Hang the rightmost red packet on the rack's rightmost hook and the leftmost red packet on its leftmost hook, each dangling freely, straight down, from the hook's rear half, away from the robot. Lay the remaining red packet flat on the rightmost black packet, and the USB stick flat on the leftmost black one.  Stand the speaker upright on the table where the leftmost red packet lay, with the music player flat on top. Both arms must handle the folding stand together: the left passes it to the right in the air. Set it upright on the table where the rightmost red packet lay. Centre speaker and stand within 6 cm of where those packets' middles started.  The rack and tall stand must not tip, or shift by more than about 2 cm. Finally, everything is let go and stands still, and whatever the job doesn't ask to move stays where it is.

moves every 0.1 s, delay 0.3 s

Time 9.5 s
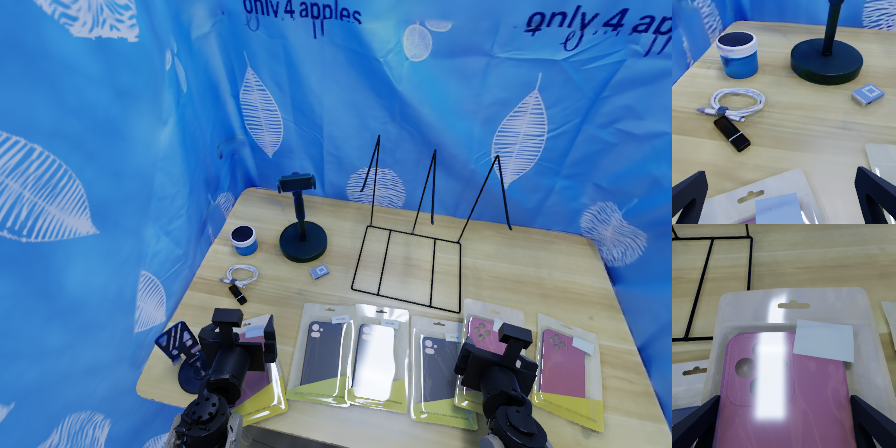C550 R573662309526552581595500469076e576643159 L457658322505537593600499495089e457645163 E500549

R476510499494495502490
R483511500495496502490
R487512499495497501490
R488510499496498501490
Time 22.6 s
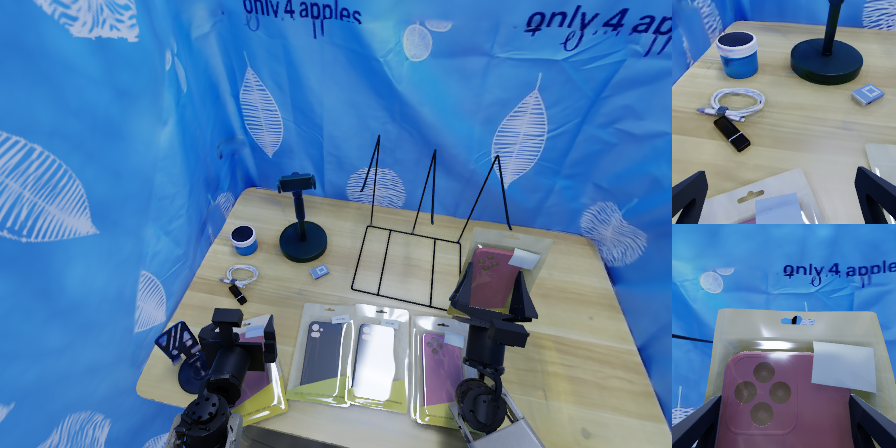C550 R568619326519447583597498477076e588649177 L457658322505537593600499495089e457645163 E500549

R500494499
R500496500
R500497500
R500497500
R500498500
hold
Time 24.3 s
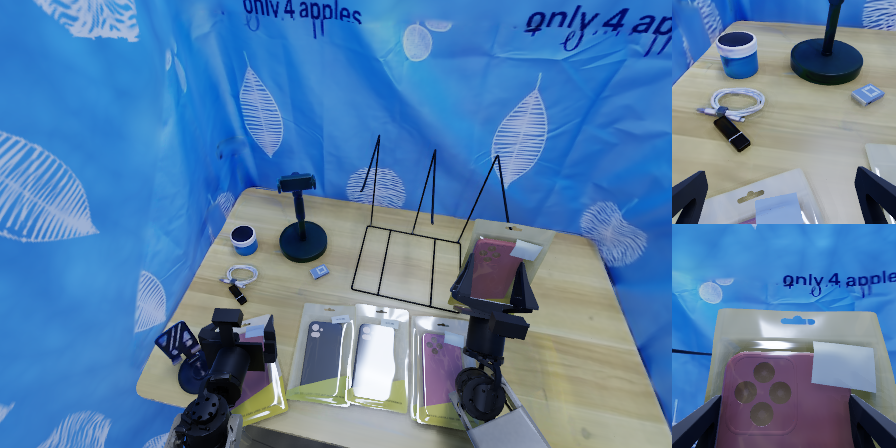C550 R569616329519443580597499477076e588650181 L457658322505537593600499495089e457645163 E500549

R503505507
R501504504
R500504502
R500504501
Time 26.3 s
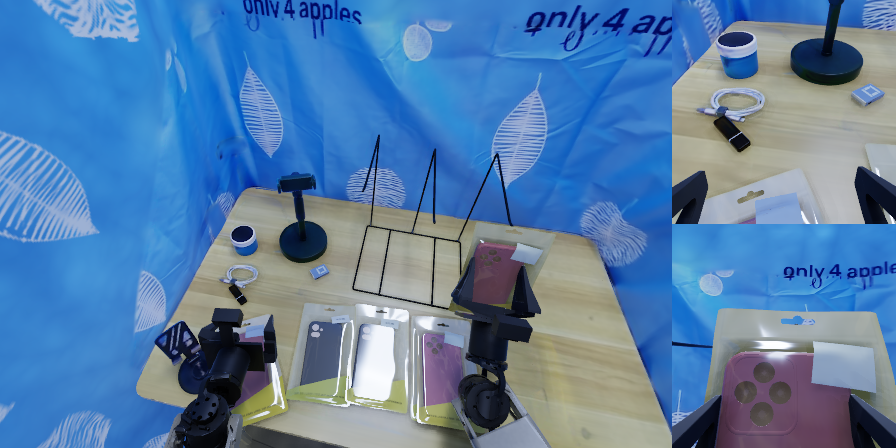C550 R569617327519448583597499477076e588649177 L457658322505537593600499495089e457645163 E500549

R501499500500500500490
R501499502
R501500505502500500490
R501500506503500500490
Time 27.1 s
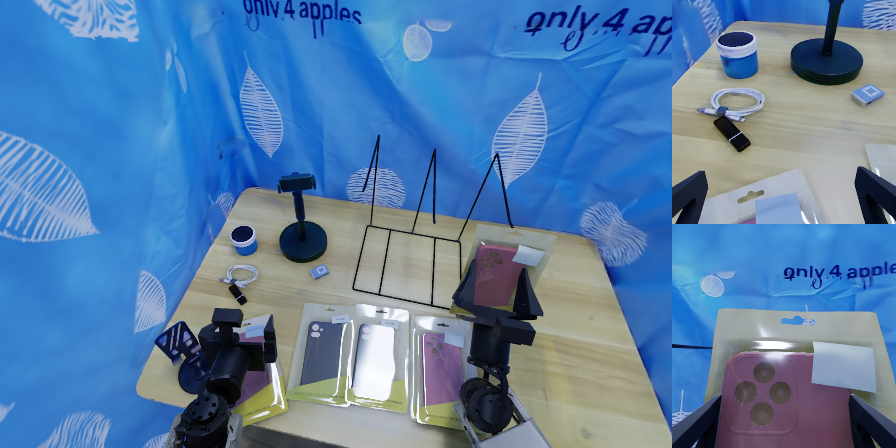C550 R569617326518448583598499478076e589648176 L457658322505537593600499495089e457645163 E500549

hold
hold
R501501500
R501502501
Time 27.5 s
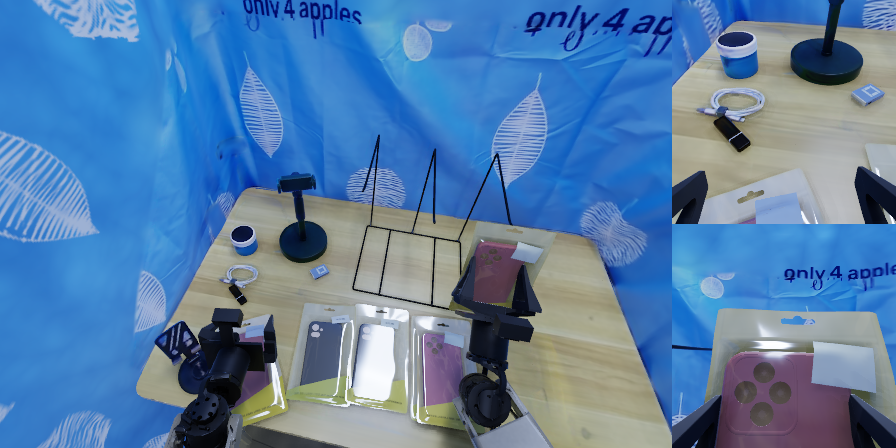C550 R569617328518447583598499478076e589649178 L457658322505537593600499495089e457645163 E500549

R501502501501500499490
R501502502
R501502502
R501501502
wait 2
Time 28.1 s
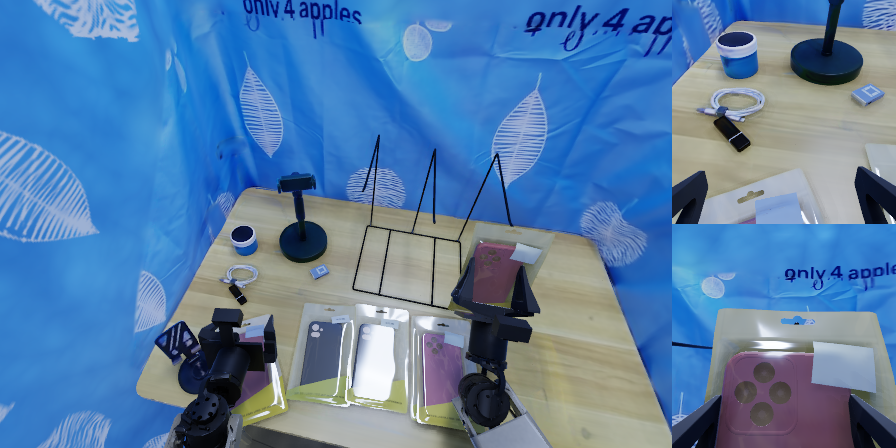C550 R569618328518446582598499479076e589649178 L457658322505537593600499495089e457645163 E500549

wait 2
R501500503502500500490
R502501505
R502501507502501499490
R502500506
R502500506
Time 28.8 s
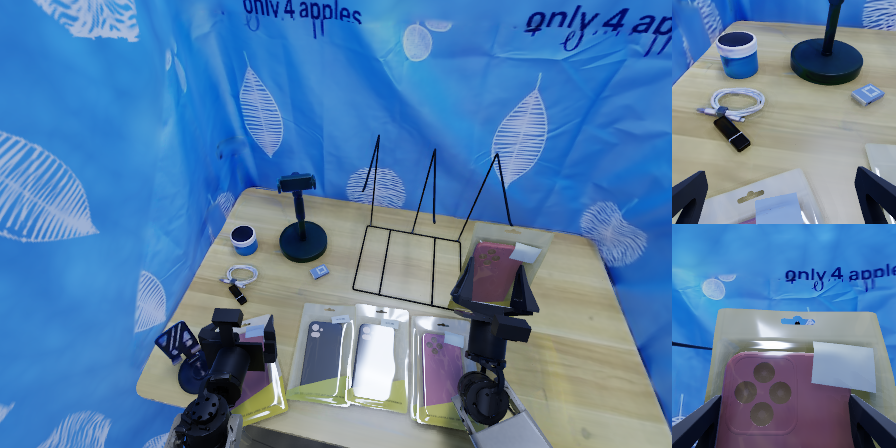C550 R569618329517445582598499479076e589649180 L457658322505537593600499495089e457645163 E500549

R502500505501500500490
R501501505
R502502505501500500490
R502501505
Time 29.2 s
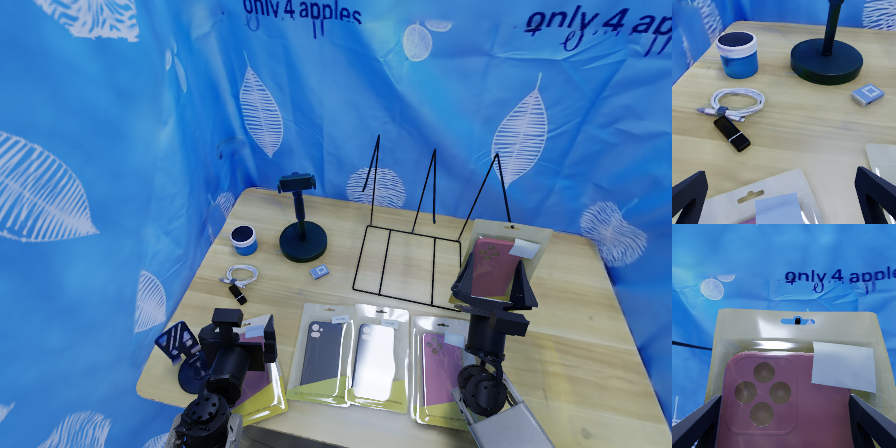C550 R570618331517443580598498478076e589650182 L457658322505537593600499495089e457645163 E500549

R502502505
R501501504
hold
hold
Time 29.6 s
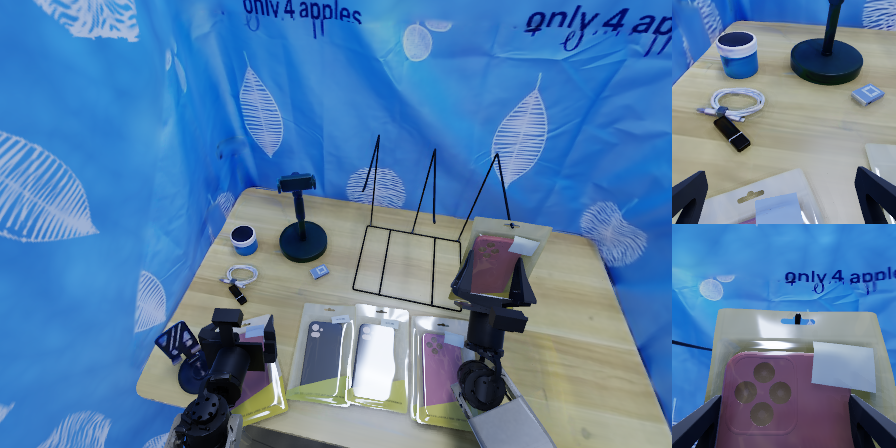C550 R570619333517442580598498478076e589651184 L457658322505537593600499495089e457645163 E500549

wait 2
R502503504501500500490
R502505507
R504505514
R504503517501500500490
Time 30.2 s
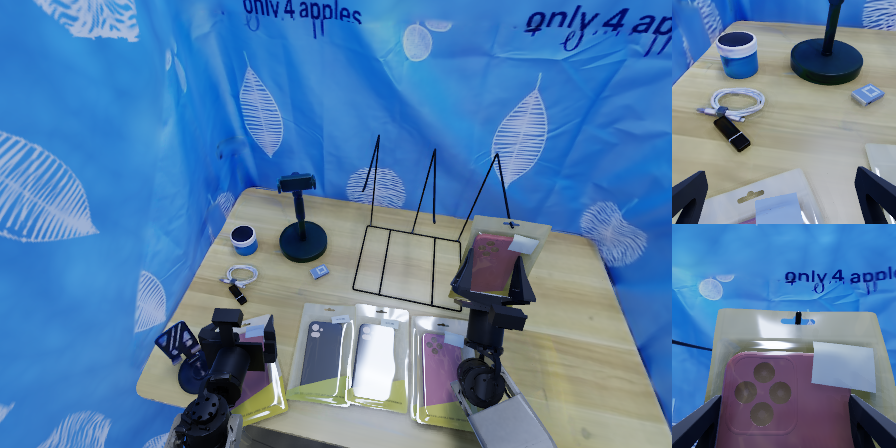C550 R570619334517442579598498478075e589651186 L457658322505537593600499495089e457645163 E500549

R506501522502500500490
R506500526503500499490
R507500528
R507500529502500500490
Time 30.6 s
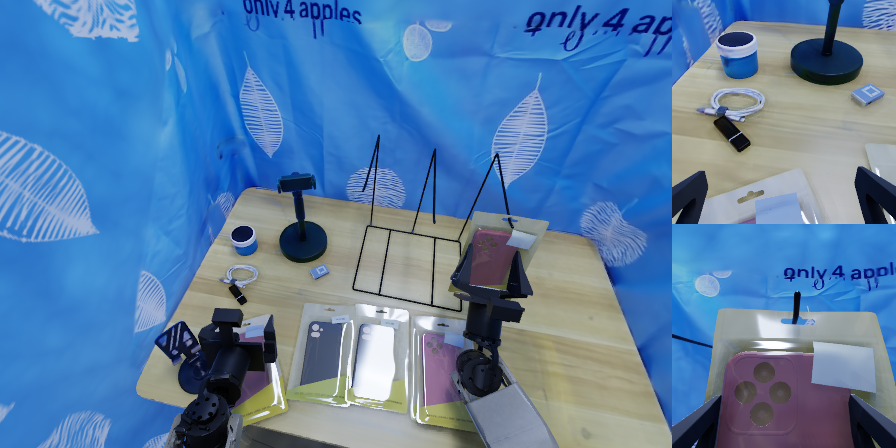C550 R572621339517440578598498478075e589652191 L457658322505537593600499495089e457645163 E500549

R506499528503500500490
R506500528
R506499528502500499490
R506499527
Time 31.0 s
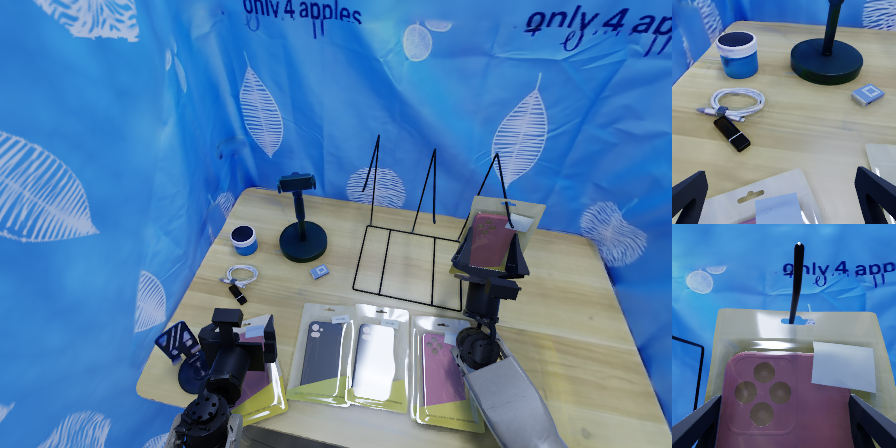C550 R575621349516437576598498478075e589653201 L457658322505537593600499495089e457645163 E500549

R503499517502500500490
R503499514
R503500514501500500490
R503502515
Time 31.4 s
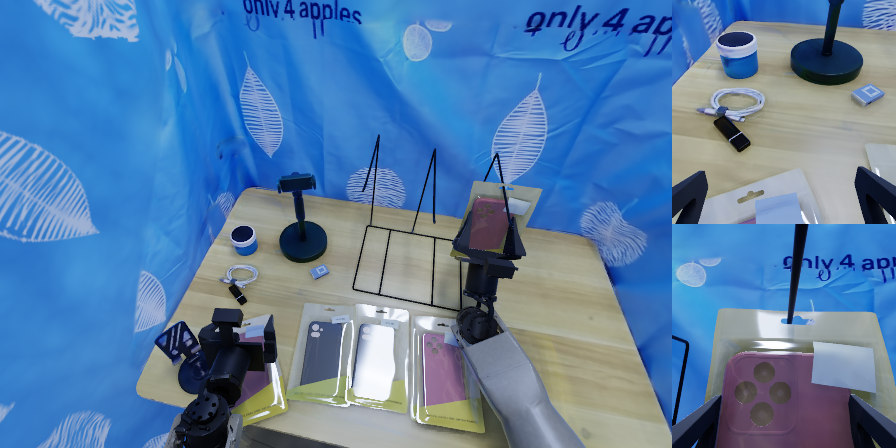C550 R578621359515435575598498478075e589653212 L457658322505537593600499495089e457645163 E500549

R501499512501500500490
R501499510
R500500508e504498510
R501500508501500500490e505498510
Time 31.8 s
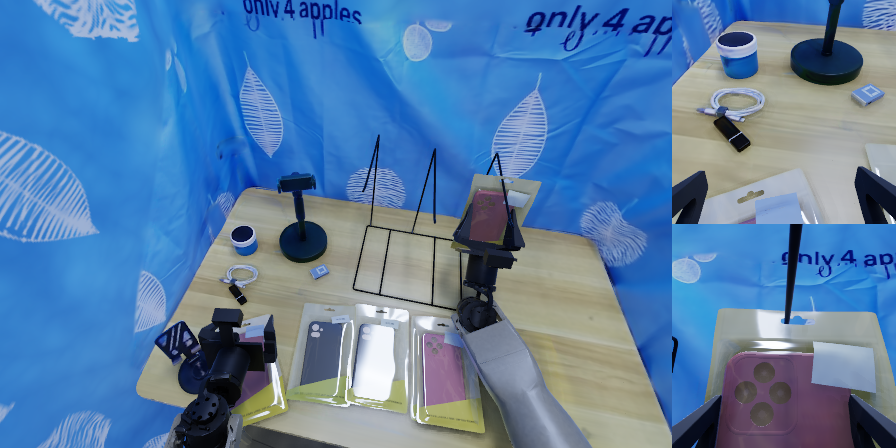C550 R579621364515434574597498478075e589653217 L457658322505537593600499495089e457645163 E500549

R501499508
R502500508
R502499507
R501499504501500499516
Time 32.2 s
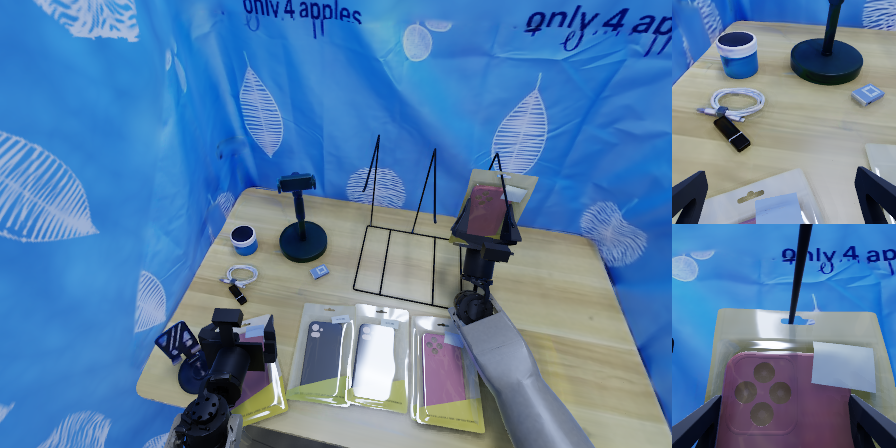C550 R579621368516433573598499478075e589652221 L457658322505537593600499495089e457645163 E500549

R500500501501500499516
R500501500500500500514
hold
hold
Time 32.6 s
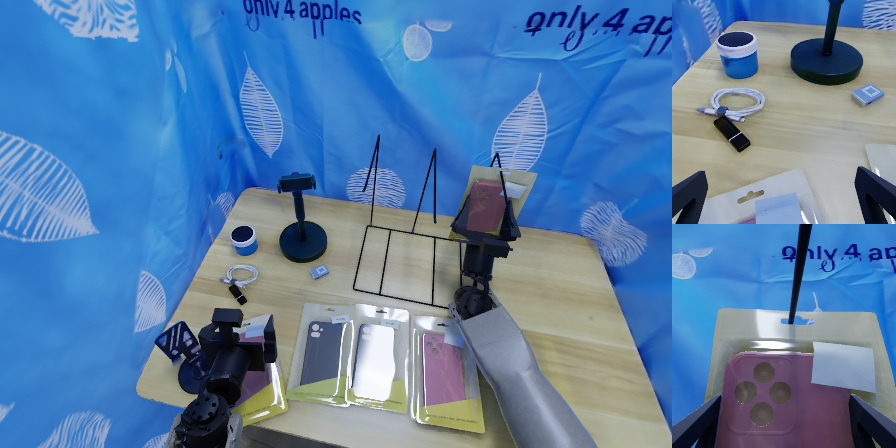C550 R580621370516433572598499478081e589652223 L457658322505537593600499495089e457645163 E500549

hold
hold
hold
hold
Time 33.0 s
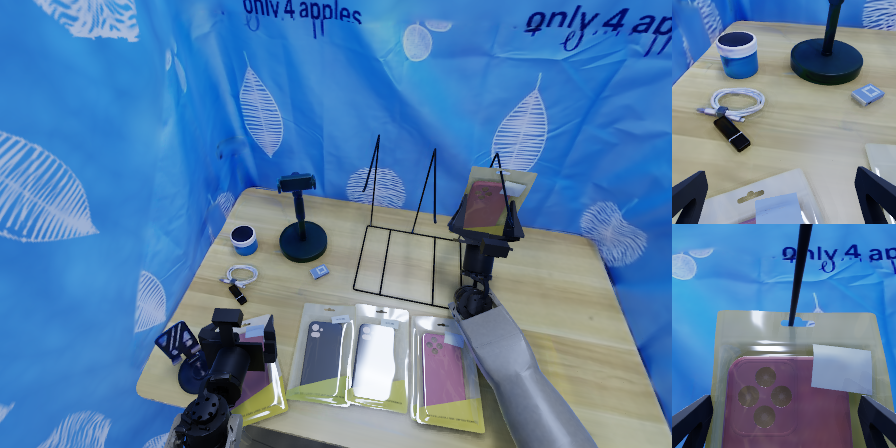C550 R580621370516433572598499478089e589652223 L457658322505537593600499495089e457645163 E500549

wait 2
R497501487
R494502474
R491506464497499500500
R491511462493500501500
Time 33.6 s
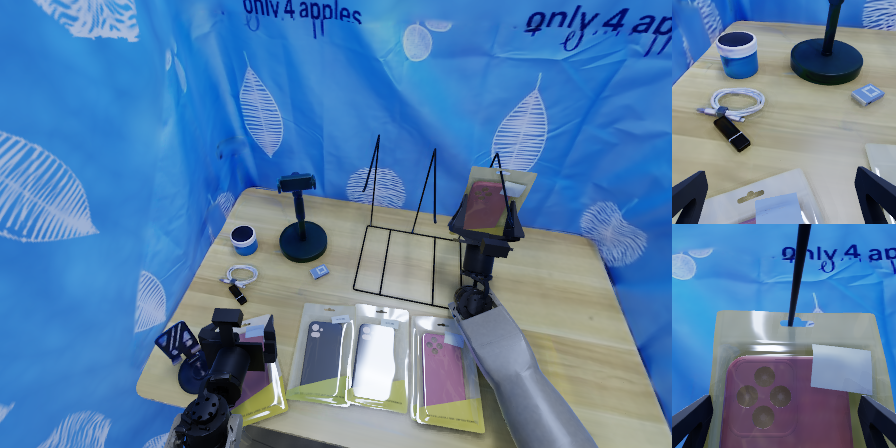C550 R580621370516433572597499478089e589652222 L457658322505537593600499495089e457645163 E500549

R493509466493500501500
R493509468492500502500
R494510472490500502500
R494506475491500502500
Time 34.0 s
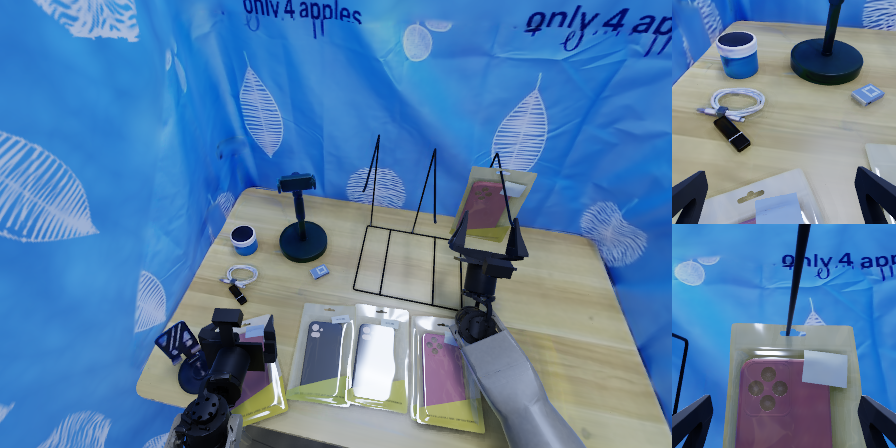C550 R577622357516436575597498478089e590653210 L457658322505537593600499495089e457645163 E500549

R495506479493499502500
R496506485495499502500
R496504489496500501500
R497503490496500501500
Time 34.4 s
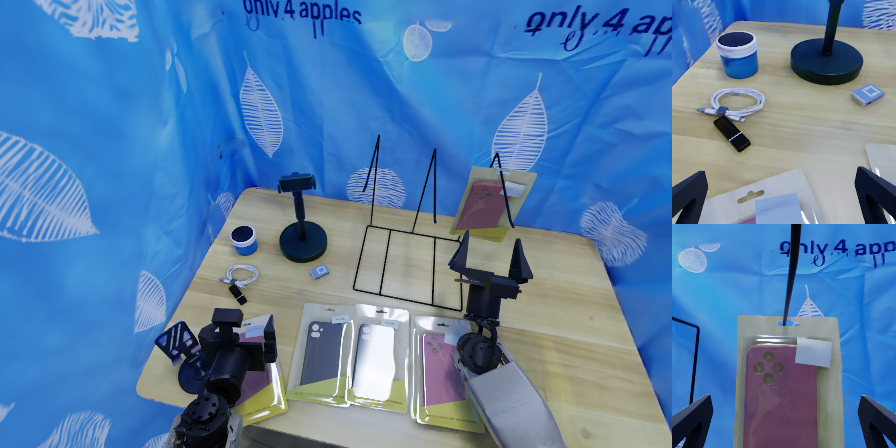C550 R576625347519446582597499477089e591652197 L457658322505537593600499495089e457645163 E500549

R496502491
R497502492498499501500
R497504492497499500500
R497503491497500500500
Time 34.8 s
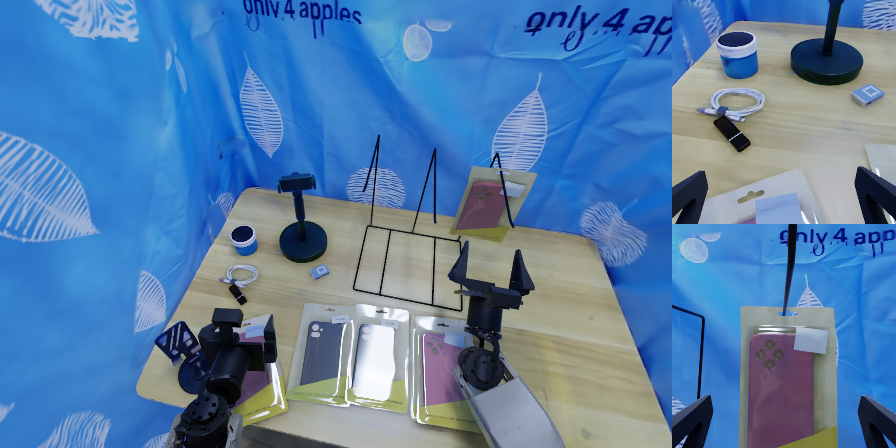C550 R575626343520451585597499477089e592651191 L457658322505537593600499495089e457645163 E500549

R497502492497500501500
R497501495
R498500498
hold
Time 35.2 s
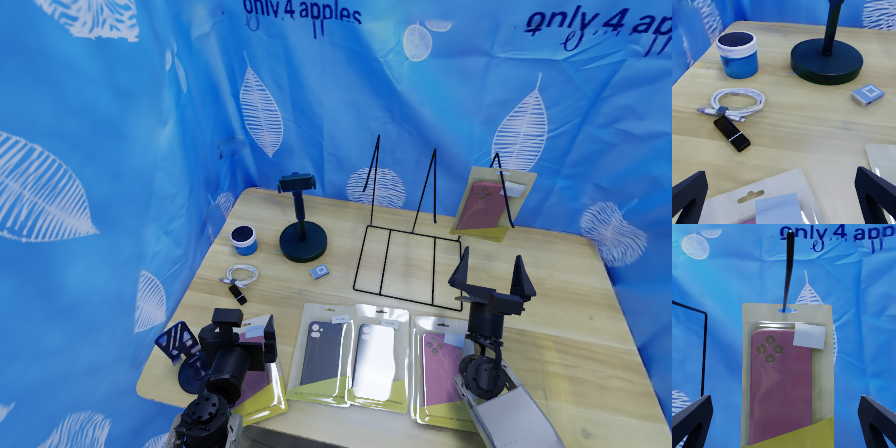C550 R574627340520454587597498477089e592651188 L457658322505537593600499495089e457645163 E500549

hold
R498501500498499500500e499500498
R498502498495498499500e498499493
R498504496491497497500e496498485
R499508493486497497500e493497478
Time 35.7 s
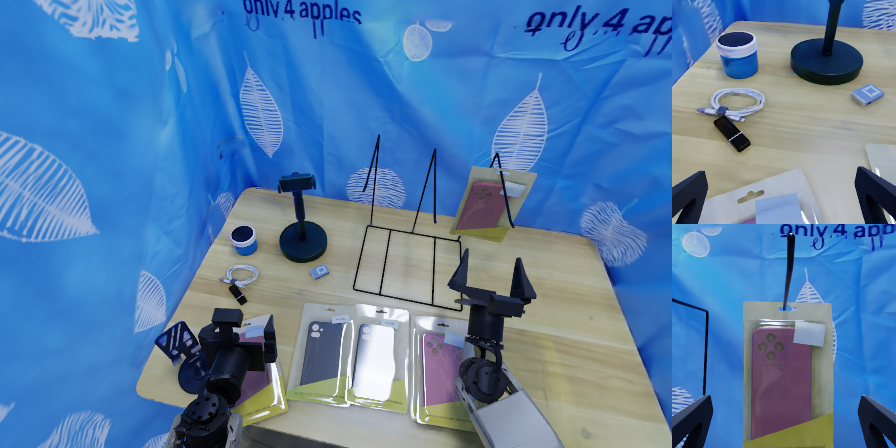C550 R574627339520455587597498477089e592650186 L457658322505537593600499495089e457645163 E500549

R499511489482495497500e491495473
R496513484480493498500e489493468
R498516478478492499500e488492465
R497517473476491501500e487490464
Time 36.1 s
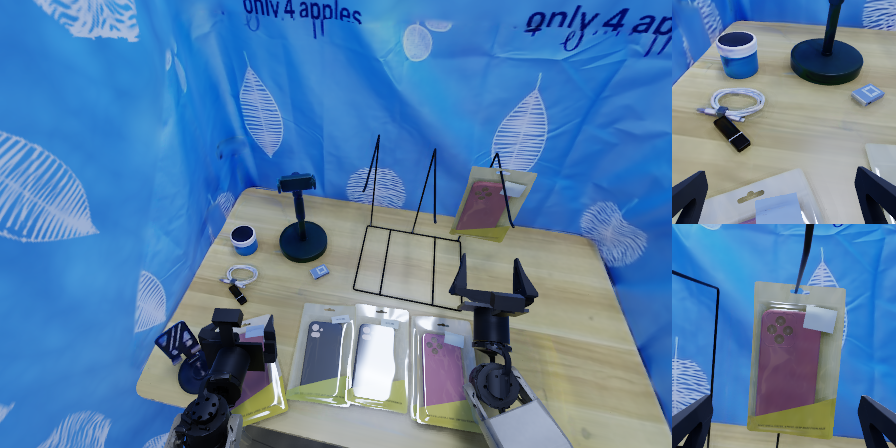C550 R573629338513469594598490483089e591649181 L457658322505537593600499495089e457645163 E500549

R496516467476491502500e487488463
R495515462477491504500e487487465
R494513460479491505500e488487467
R493510461481491505500e490487471
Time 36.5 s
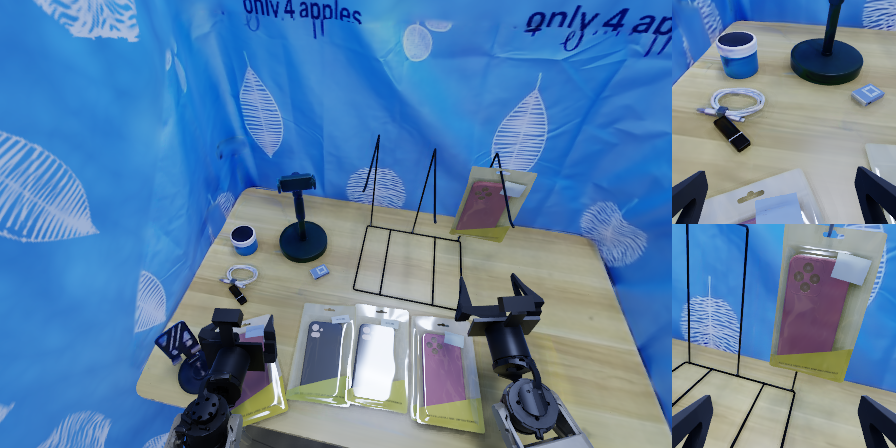C550 R571636330500501600599486500089e587646168 L457658322505537593600499495089e457645163 E500549

R493506466484493505500e491489476
R495503473488495504500e493491483
R497501483493497503500e495494489
R499501493497499501500e498497495
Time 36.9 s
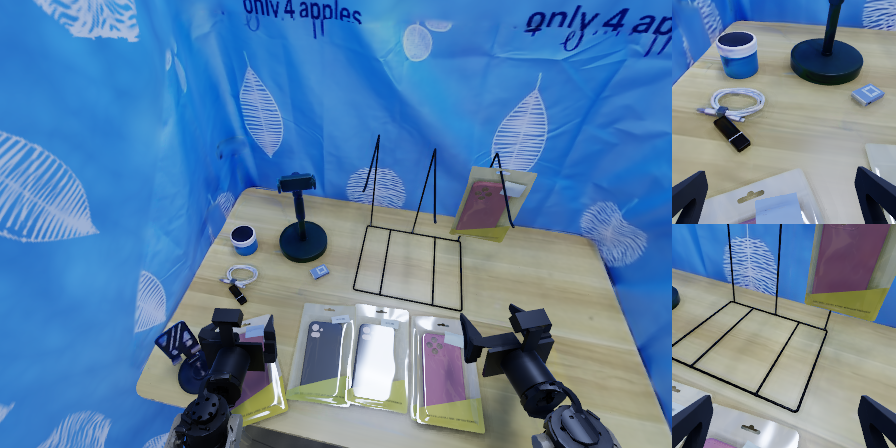C550 R568641315486530594599495516089e583641157 L457658322505537593600499495089e457645163 E500549

R500501498
hold
hold
hold
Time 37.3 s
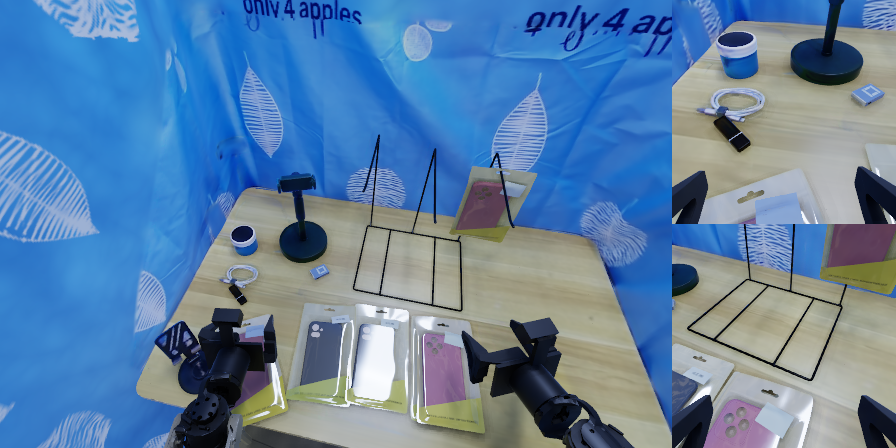C550 R567641309482537591598499520089e581639152 L457658322505537593600499495089e457645163 E500549

L493499494501494500491
L486499487501489501491
L482499480501485501500
L481500477501483500500
L480499477502483500500e515489480
L480499477502483500500e506489482
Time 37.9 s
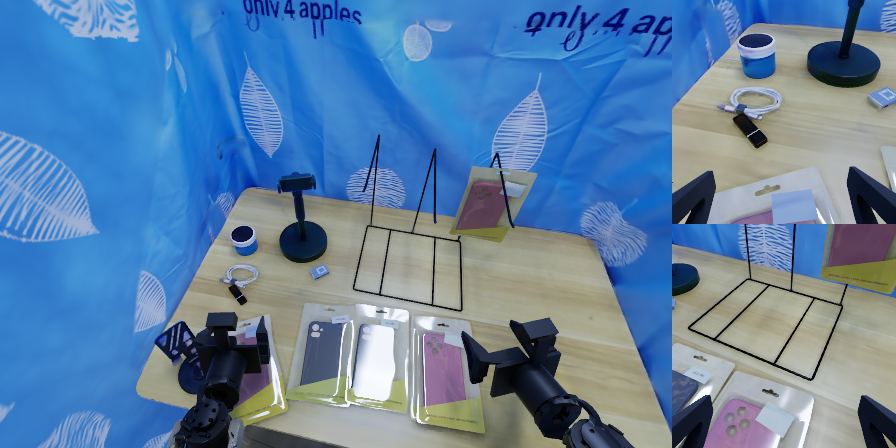C550 R567641309482538591598499520089e581639152 L453657320495536593600501505080e461644160 E500549

L480499477502484501500
L481499478502484500500
L489500486501490499500e495495491
L493500489501492499500e484497493
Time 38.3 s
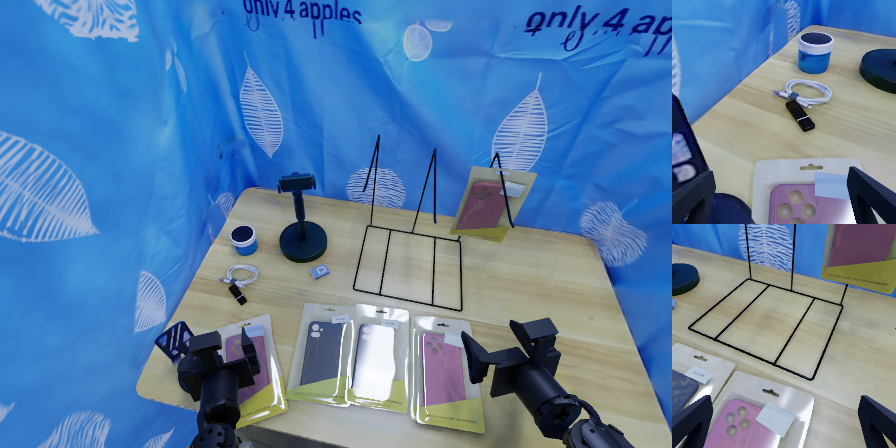C550 R567641309481538591598499520089e581639152 L444657311472533590596501529080e468640154 E500549

L489498490501493502500
L485498488501491502500
L492500489500493500500e491498495
L496500492500494500500e483499496
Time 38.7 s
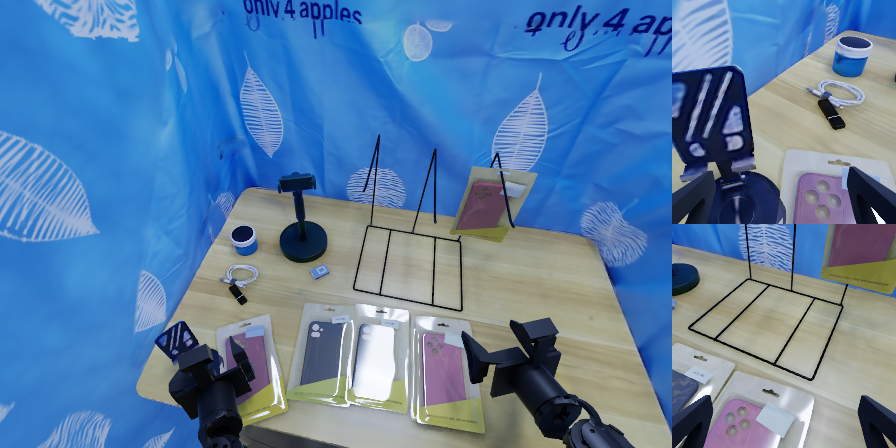C550 R567641309481538591598499520089e581639152 L440656305458531585590499544080e470638150 E500549

L495499495501497501500
L491498495501496501500
L494500493500495500500
L495500493500495500500e492499498
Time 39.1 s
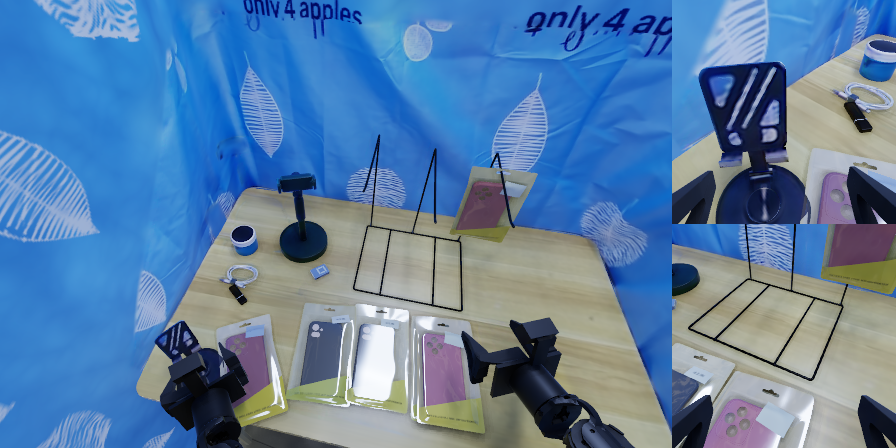C550 R567641309481538591598499520089e581639152 L437656302450530581585500553080e467637149 E500549

L496500495501497500500e488499498
hold
L498500499
hold
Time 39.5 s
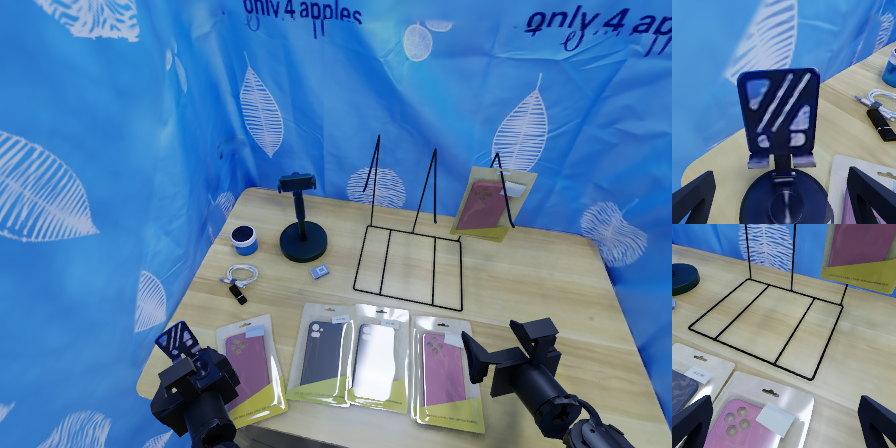C550 R567641309481538591598499520089e581639152 L433656299444530577581500559080e467637149 E500549

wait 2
L495504507500501500500
L489508515500503500500
L491507512
L492502513
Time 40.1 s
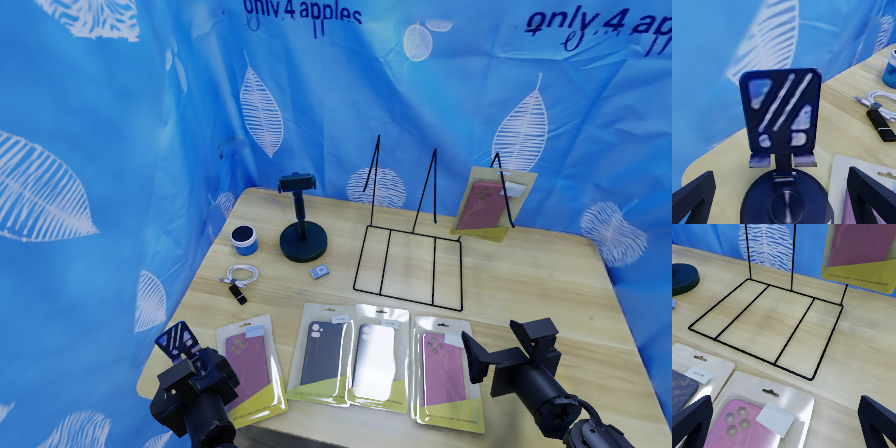C550 R567641309481538591598499520089e581639152 L433656299444529577581499559080e464637149 E500549

L493503514
L493504514e490508514
L494502511e490507511
L495501509
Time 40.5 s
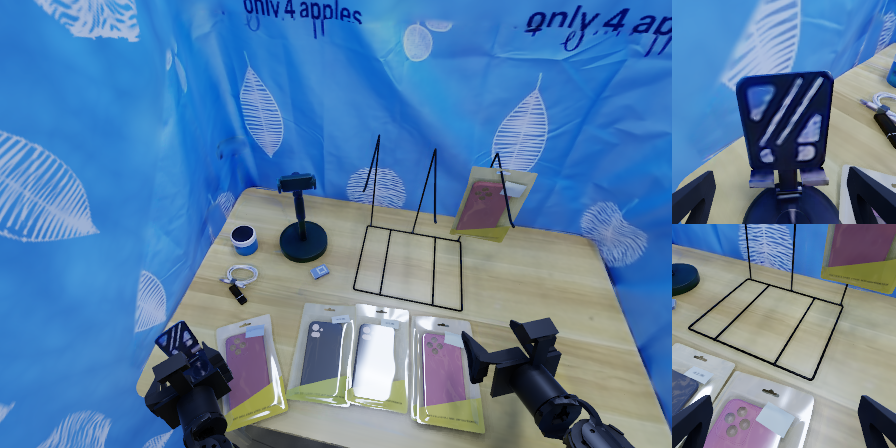C550 R567641309481538591598499520089e581639152 L429658303445529579582500557080e461639152 E500549

L495502508
L495502508
L495501508
L496502507
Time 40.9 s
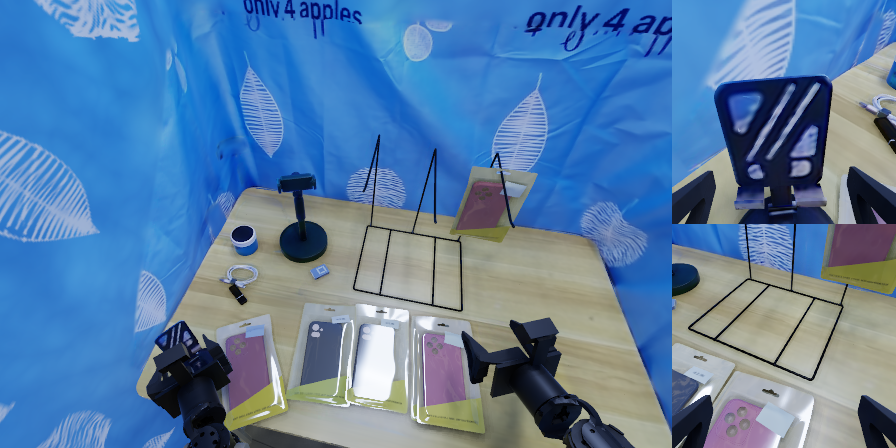C550 R567641309481538591598499520089e581639152 L428659307446529579583499556080e459641155 E500549

L496502507
L498501505500500500460
L499500503500500500460
L500500502500500500460
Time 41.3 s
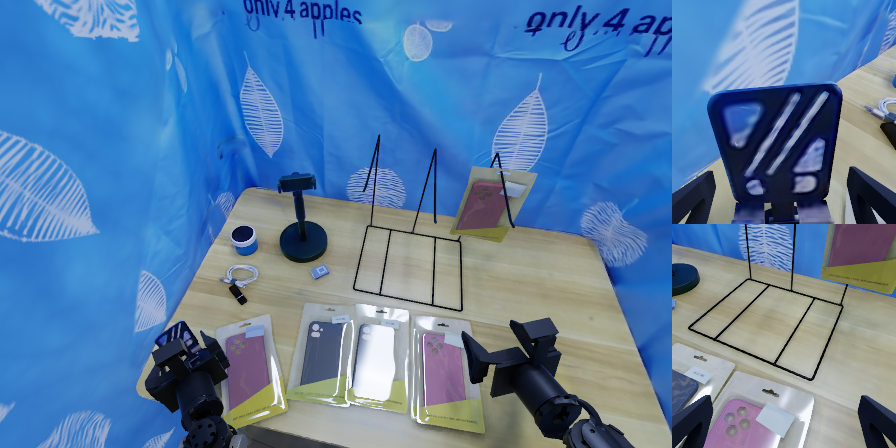C550 R567641309481538591598499520089e581639152 L426660309446529579582500557080e458642157 E500549

L500500502500500500460
L500500502500501500460
L500500501500500500460
hold
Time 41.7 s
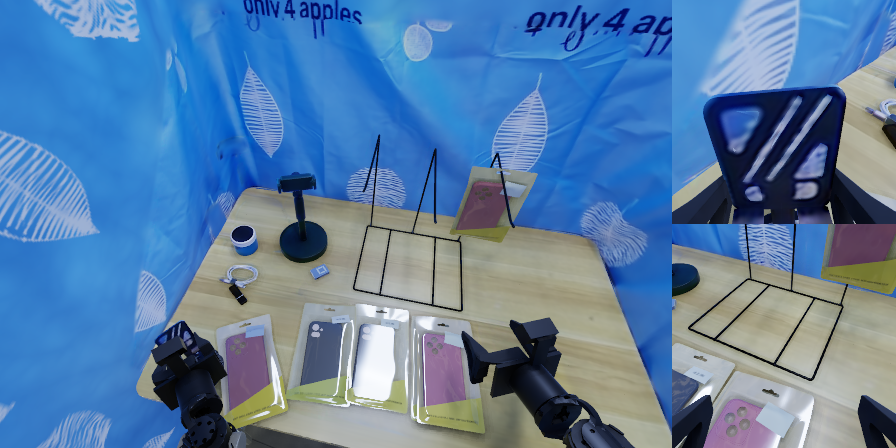C550 R567641309481538591598499520089e581639152 L425660310446529579582500557056e458643158 E500549

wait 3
R490497500500495502489 L492499498
R480493499500490504489 L483499496
R473488500500486505478 L484484495
R471486500501485504485 L491470496
R472487501501486504467 L512466501502506501490
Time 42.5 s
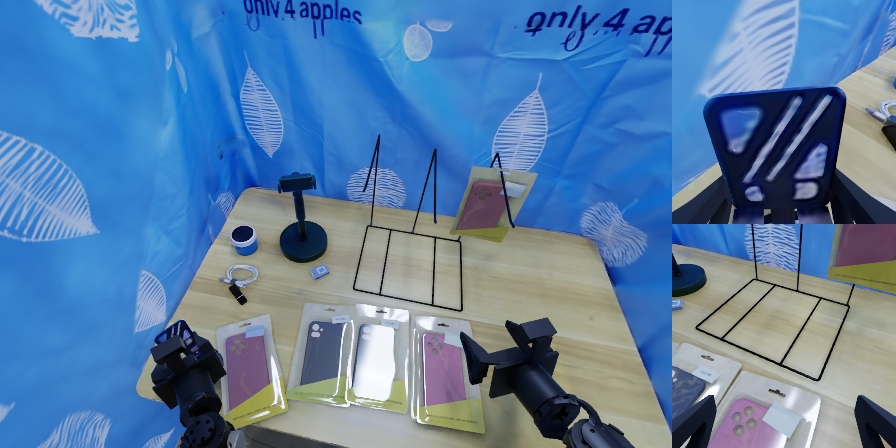C550 R564641308477538590597502524081e582639153 L424660310446529579583499556056e457643159 E500549

R474489500500487504475 L528475504501512500490
R481492501500490502487 L526485503500511500490
R485493501501492502500 L526492501501511501490
R486494501500493502500 L532496503501513501490
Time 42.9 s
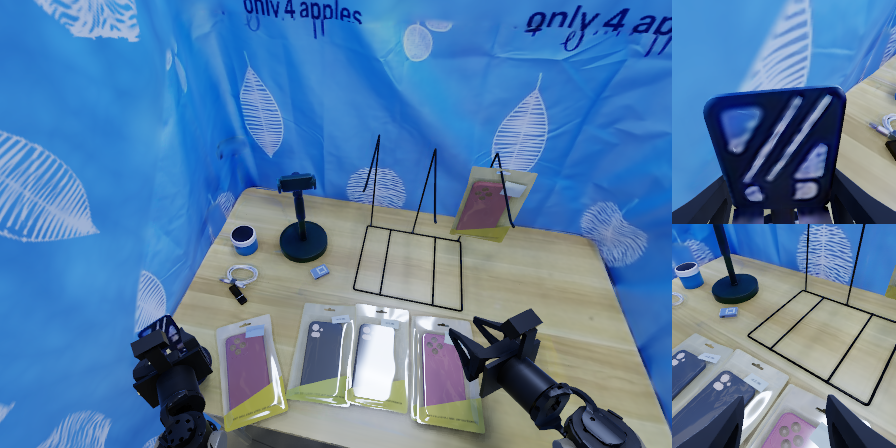C550 R553636308457535583590509543042e588640157 L423652310450530581585500553056e454642157 E500549

R486495500500493502500 L531496503501513501490
R492497501500496501500 L532496504501513500490
R498500501 L533495504501514501490
L530495504501513501490
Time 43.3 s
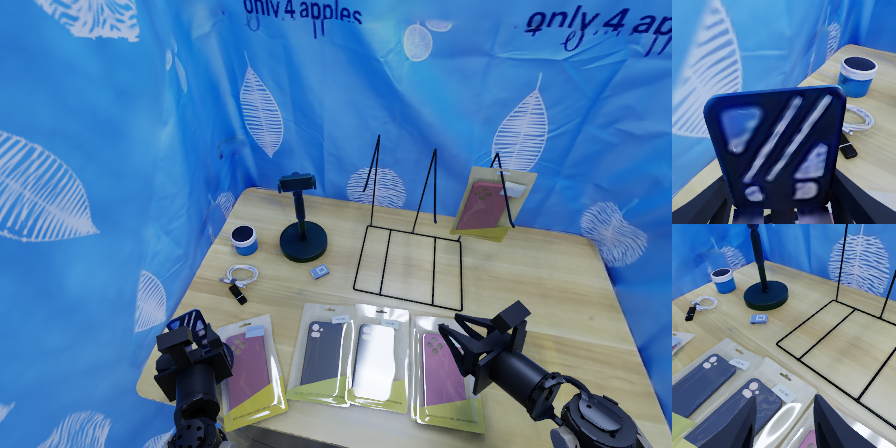C550 R546633308446533578584512553035e592642161 L436650311465530589593500537056e448640155 E500549

L531495504501513501490e487498501
Re507498501 L534495504501514501490e487499504
Re508498501 L532495504502513500490
L531494505502513500490
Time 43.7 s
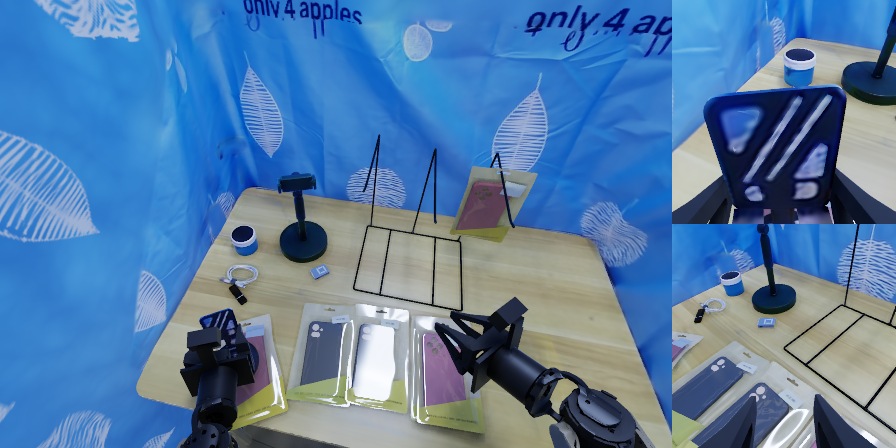C550 R545632308445532577583512555035e594642163 L450651313482531593598500519056e441639155 E500549

L533494506502513501490
L531494507502512501490
L532494506502513500490
L534495506502514500490
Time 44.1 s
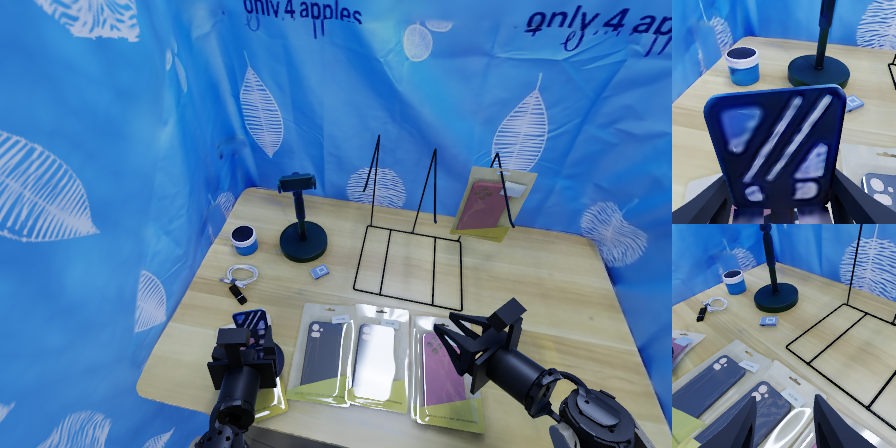C550 R545632308444533576582512556035e595642163 L464651314501531595600499500056e436639157 E500549

L531495506501513501490
L531495506501513501490
L533494506502514500490
L530494506502513500490
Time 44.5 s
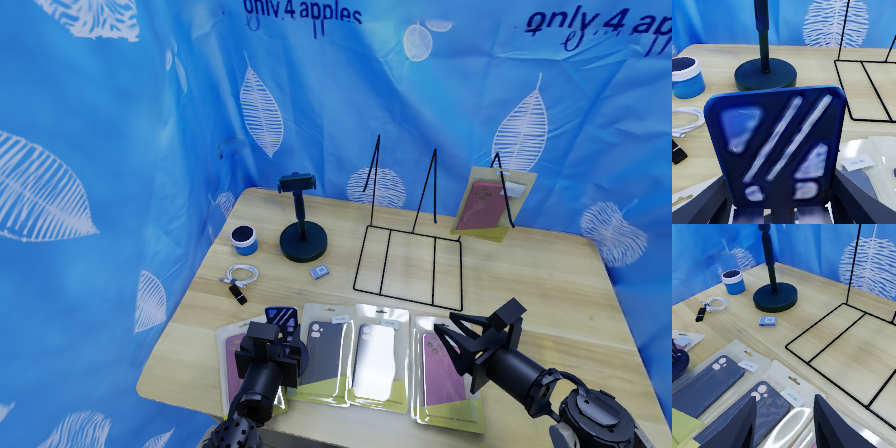C550 R545632308444533576582512555035e595642163 L478650315519531593598499481056e430640162 E500549

L531495506502512500490
Re507499501 L534495507502513500490
Re507498501 L531494507502513500490
L531493507502513500490
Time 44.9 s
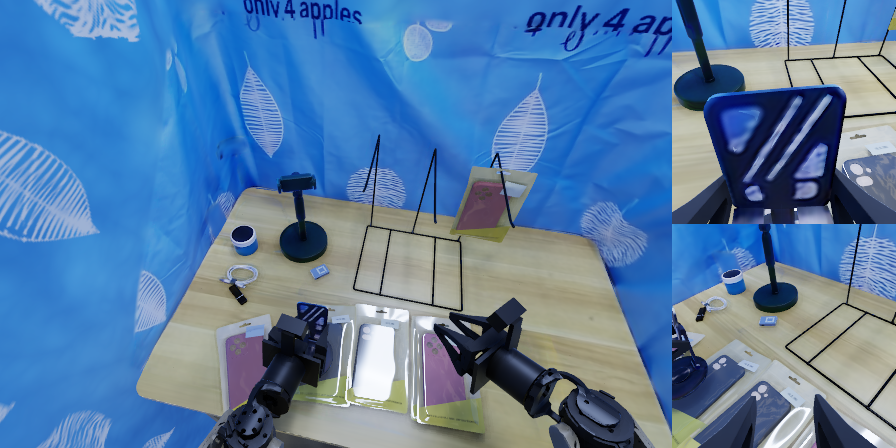C550 R545632308444533576582512555035e596642163 L492650316536531588593499462056e426642170 E500549

L533494507502514500490
L530494507502512500490
L531494507502512500490e502507528
L534495506502514500490
